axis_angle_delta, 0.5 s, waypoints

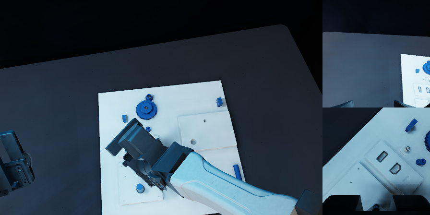R 307 -16 36, 33 26 -91, 61 -79 0, 9. L 339 247 245, 77 -1 -64, 0 -100 1, 73. Camera 152 -4 769, 41 -10 -91, -23 -97 0

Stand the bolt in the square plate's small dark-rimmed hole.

right position: -0.1 -0.2 0.3; rotation: 0.65 -0.76 0.00 3.1; gripper: 2.9
left position: 0.0 0.0 0.0; rotation: 0.33 0.92 -0.21 0.1
